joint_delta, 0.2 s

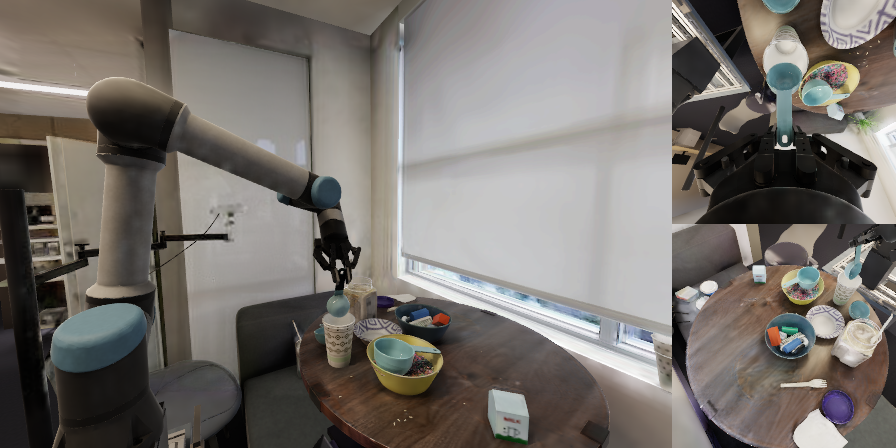R joints -175 -83 104 -95 -131 -67, 462 11 243, -16 -67 -73, 98 -22 -2, 20. Camera 166 -551 430, 44 89 -9, 89 -45 -1

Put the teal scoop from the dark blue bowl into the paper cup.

R499516521466500500480
